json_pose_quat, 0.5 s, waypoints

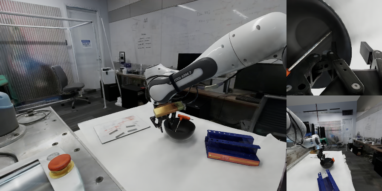R 745 8 55, -10 -19 -98, 44 87 -21, 45. Camera 319 519 472, 72 -61 -32, -65 -76 -2
{"arm": {"position": [0.745, 0.008, 0.055], "rotation": [0.026, -0.232, -0.967, 0.103], "gripper": 0.045}}

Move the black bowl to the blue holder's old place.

{"arm": {"position": [0.748, 0.007, 0.052], "rotation": [0.025, -0.237, -0.966, 0.099], "gripper": 0.000}}
